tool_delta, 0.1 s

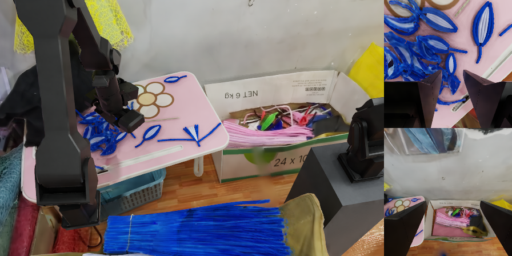R 271 236 684, -14 64 75, 98 0 18, 86. L -221 654 571, -1 100 0, 78 0 -62, 35. Camera 712, -1 76 65, 100 1 0

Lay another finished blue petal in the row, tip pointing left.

R500500500500500500500 L501500510500500500501
